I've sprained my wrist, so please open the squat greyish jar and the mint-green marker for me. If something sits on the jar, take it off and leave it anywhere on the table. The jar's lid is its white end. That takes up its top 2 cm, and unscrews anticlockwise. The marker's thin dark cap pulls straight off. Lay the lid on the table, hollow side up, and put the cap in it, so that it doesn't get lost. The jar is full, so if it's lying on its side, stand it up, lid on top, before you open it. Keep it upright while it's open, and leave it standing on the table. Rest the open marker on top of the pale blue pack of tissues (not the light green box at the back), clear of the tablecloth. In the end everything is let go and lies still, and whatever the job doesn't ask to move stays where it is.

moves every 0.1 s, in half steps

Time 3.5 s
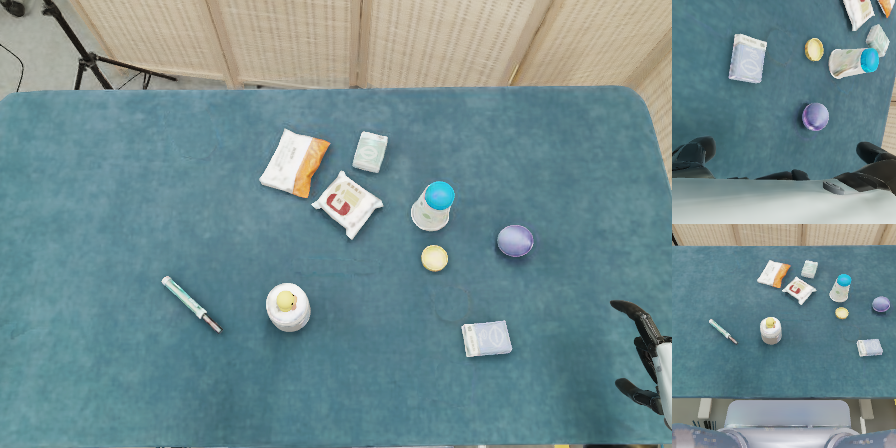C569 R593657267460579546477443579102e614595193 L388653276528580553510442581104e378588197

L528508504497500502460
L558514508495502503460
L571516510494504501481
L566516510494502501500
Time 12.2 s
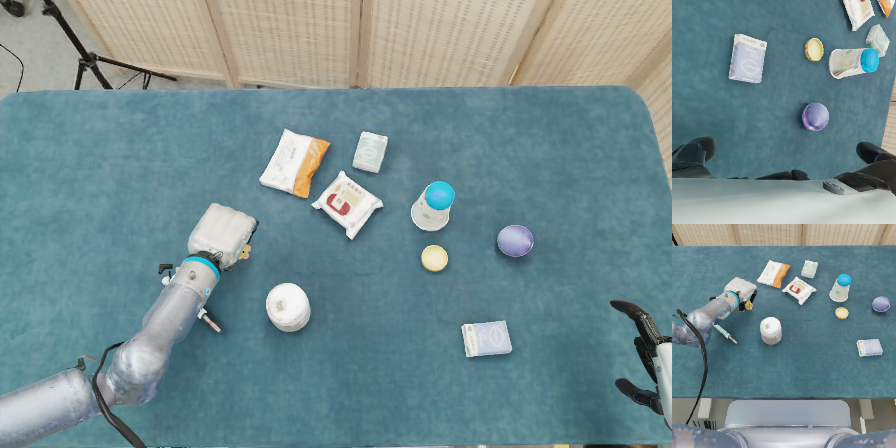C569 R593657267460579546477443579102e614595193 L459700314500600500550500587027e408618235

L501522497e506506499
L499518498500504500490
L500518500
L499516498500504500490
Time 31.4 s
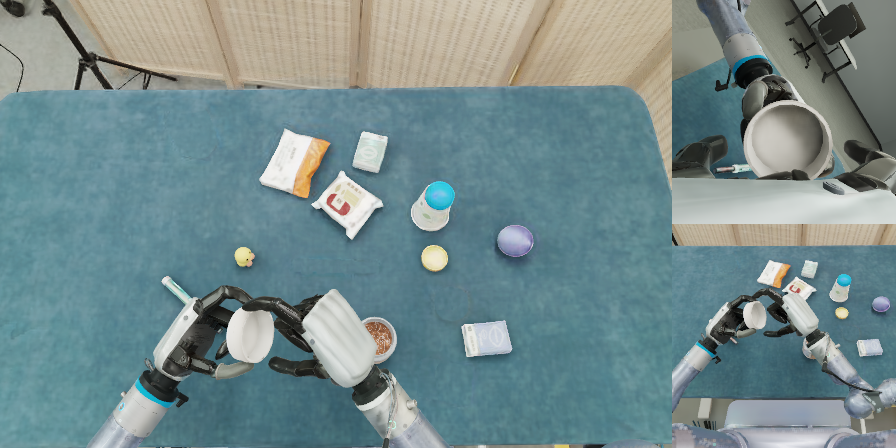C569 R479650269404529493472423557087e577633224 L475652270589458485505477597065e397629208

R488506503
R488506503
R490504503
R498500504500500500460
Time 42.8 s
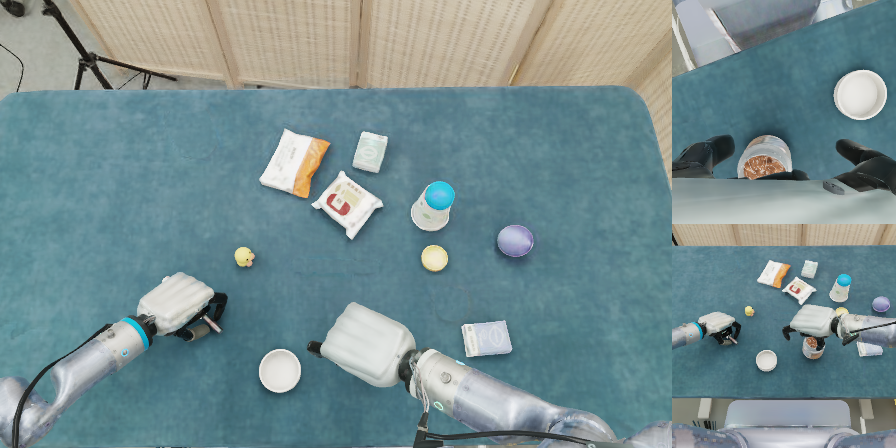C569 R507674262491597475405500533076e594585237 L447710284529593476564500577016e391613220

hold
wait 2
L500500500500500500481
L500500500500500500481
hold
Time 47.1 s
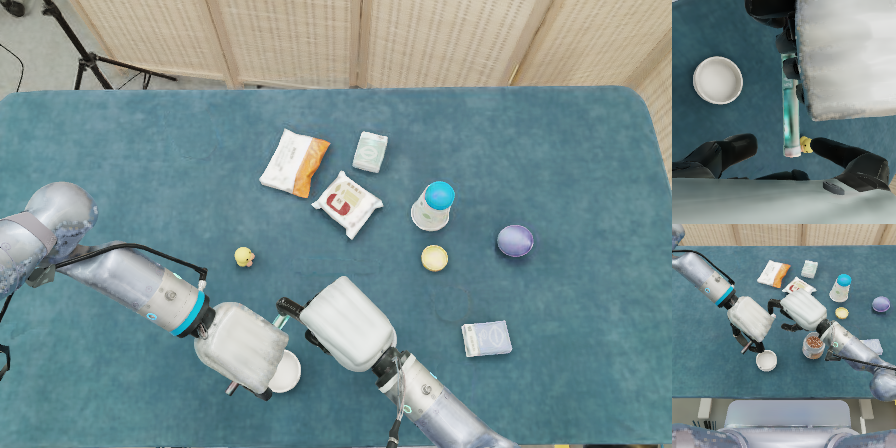C569 R489663275436577506433442546039e590622225 L470671258473594478581510443010e423576252

R469532502 L503502494501508502496e530492508
R468536498
R473526497
R485514497500498500462
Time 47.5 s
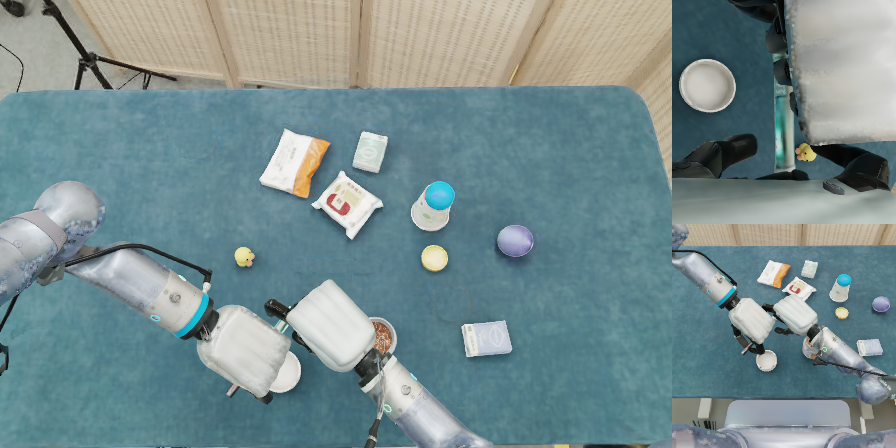C569 R484669276436577506434441547026e585628225 L470671257472594479581511442010e426575253

R492506498500498500462
R496500498500498500491
R496500498500500500491
R496500498500500500491
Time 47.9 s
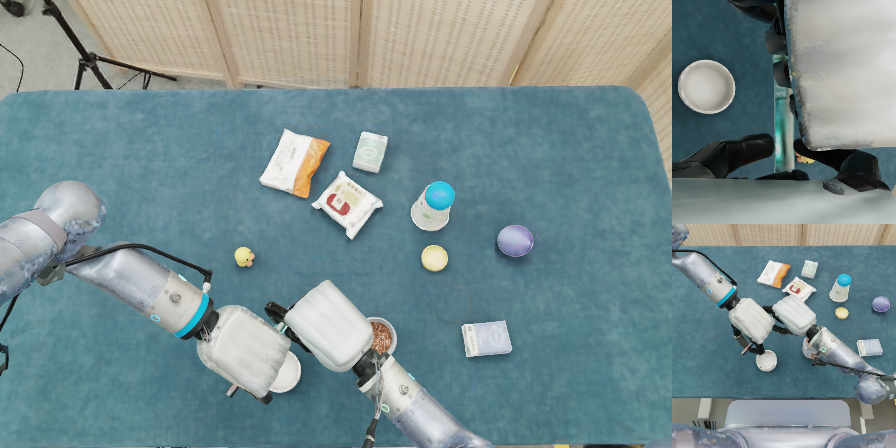C569 R484670276436577506434441547014e584628225 L470671257472594479581511442010e426575252

R503500505 L492500491
R510500513 L488500484
R513500518 L484502481
R513500518 L485504483
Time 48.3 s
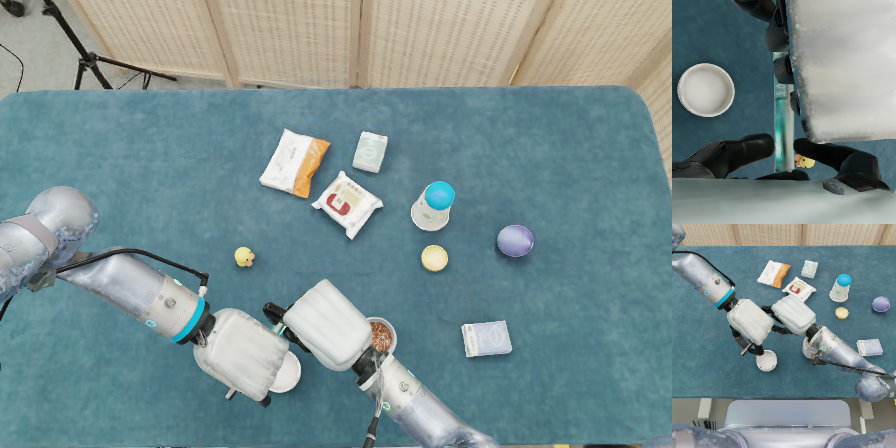C569 R483669275435576503433441545014e584627226 L469671256473594481581511442010e425573252

R517500520 L483504480e504492500
R521500525 L480504477e504492500
R523500528 L478504474495502503496
R519500524 L482504481
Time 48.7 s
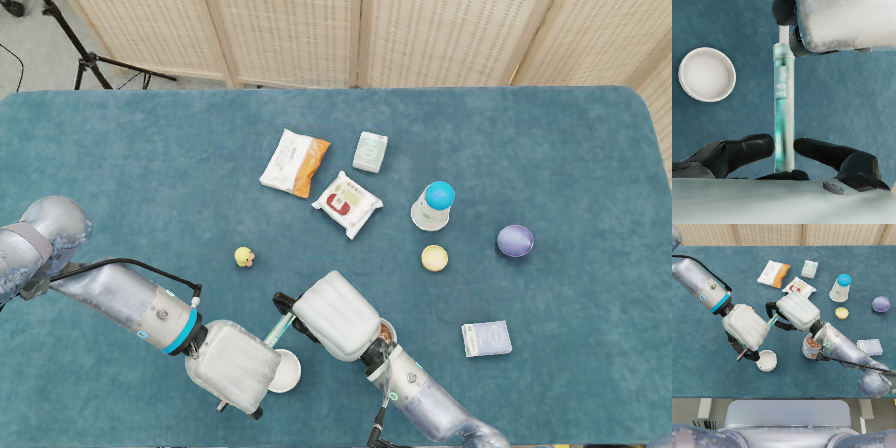C569 R486670279436576505434441547014e585626227 L467671252472594479580510441010e425572252

R508500514 L487502486
R505498509 L490502494
R503498505 L493504500
L494504501
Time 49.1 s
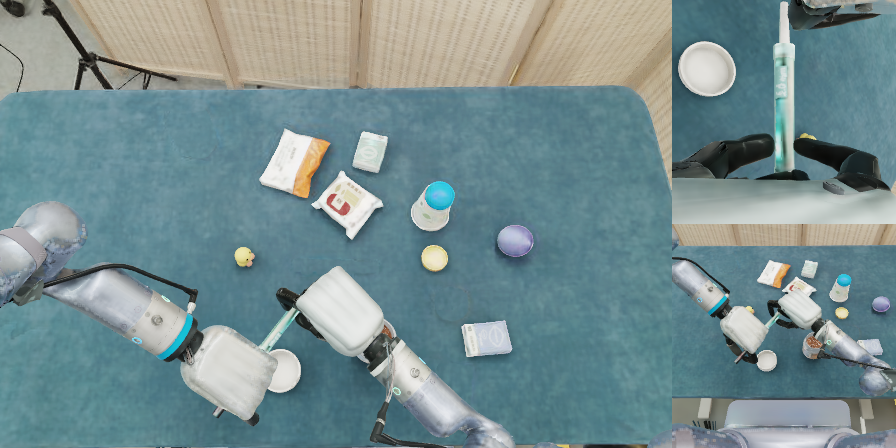C569 R487670281436577505434441547014e585625227 L466671251473594479580510441010e424571251

L496502500
L497502502
L497502502
L496502500
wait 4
R528508500498500497491 L511492510500496500496
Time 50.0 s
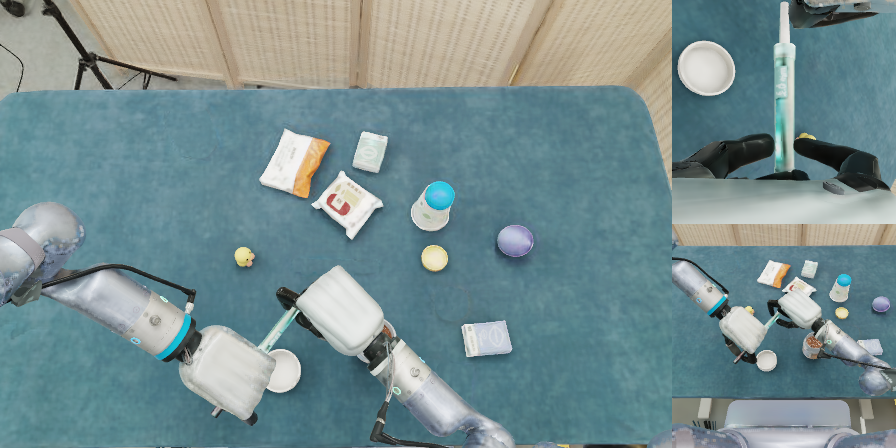C569 R488670281436577505434441547014e586625227 L465671251472594478581510442010e424571251

R558516501495502496491 L520486518500492500496
R570520501494504494491 L525482523500492500496
R569522499494504494491 L525484523501492497496
R569520499494504494491 L525488523501492497496
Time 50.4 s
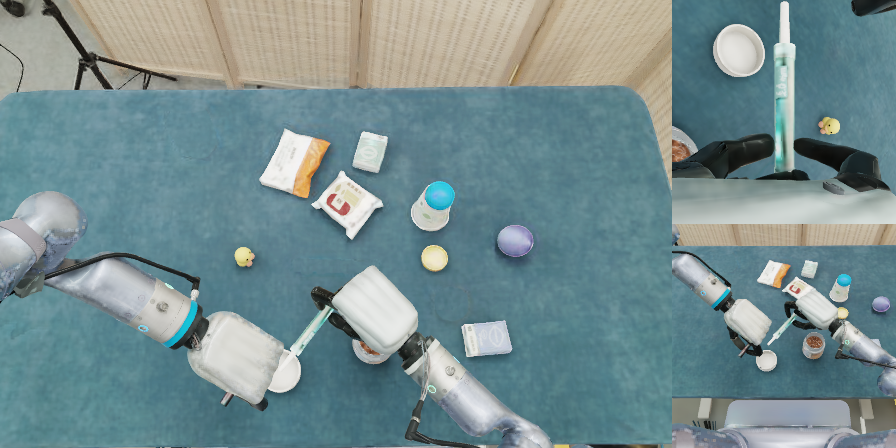C569 R501673281438579503433445550014e592620226 L469669255473594477584511447010e425570251

R564520499496502493491 L522490517499492498496
R564520499494502494491 L521502516499492498496
R569522499494504494491 L519512512499490498496
R560520500496504493491 L515512510499492498496
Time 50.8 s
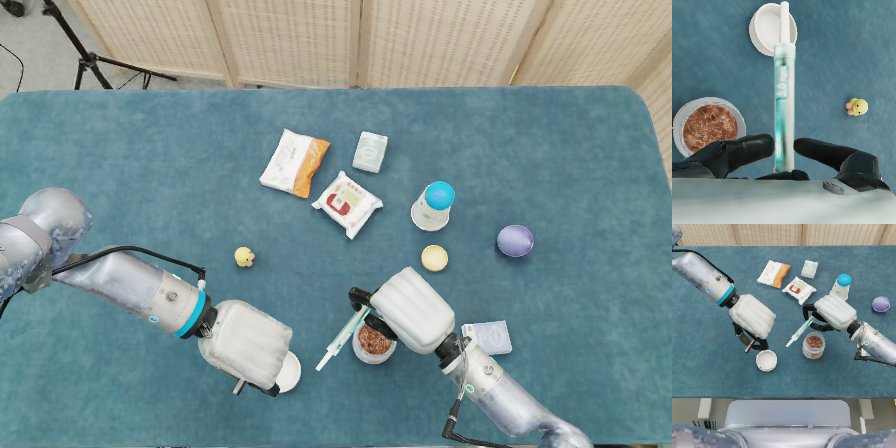C569 R514676282441581502432450554014e597615224 L472670258475594475587510452010e426572252

R559518498494504494491 L513520506498492497496
R566518498494502494491 L513530506498490497496
R556518500496502493491 L509526504499492498496
R556518500496504493491 L510524506501492497496
